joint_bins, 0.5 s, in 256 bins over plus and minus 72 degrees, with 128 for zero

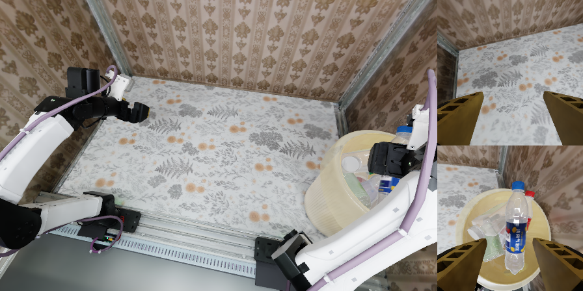R joints -48 65 105 -89 -9 -36, 172 -440 383, 56 -36 -75, -20 -93 30, 72. L joints -3 63 61 -39 12 11, 328 275 246, 73 -19 -65, -25 -97 0, 93. Camera -92 -100 751, 53 10 -84, 19 -98 0

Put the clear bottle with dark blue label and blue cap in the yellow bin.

133 127 129 128 132 132 198 128 128 128 128 128 128 255
